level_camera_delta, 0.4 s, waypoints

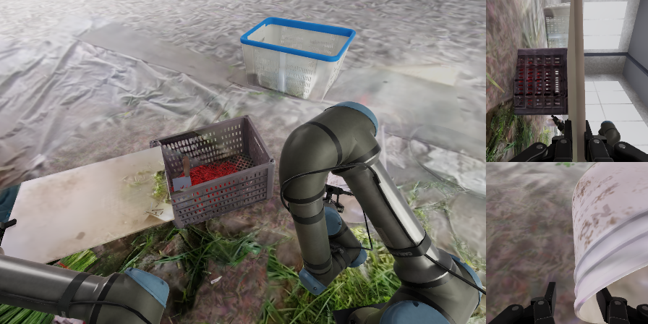R 310 865 508, 29 69 67, 93 -4 -36, 49. L -818 700 343, 84 0 54, 0 -100 0, 14. Camera 966, -3 76 65, 100 4 0

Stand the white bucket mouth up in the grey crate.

R502503503500499499451 L500500500500500500486
